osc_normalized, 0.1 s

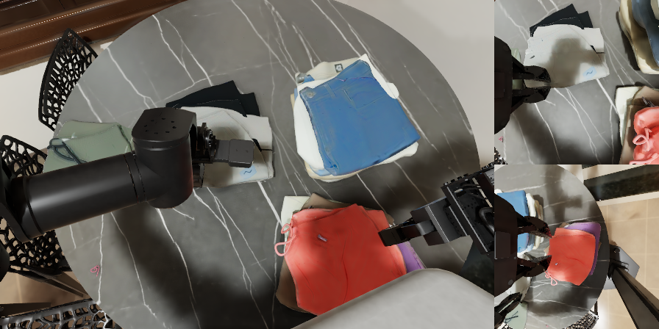R 266 -227 246, 9 12 -99, -28 96 9, 45. L 477 140 110, 10 -2 -99, -98 19 -11, 9. Camera 164 62 844, 41 -5 -91, -12 -99 0

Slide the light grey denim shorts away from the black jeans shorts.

[0.000, 0.000, 0.000, 0.000, 0.000, 0.000, 0.01, -0.001, 0.011, 0.009, -0.002, -0.002, 0.005, 1.00]
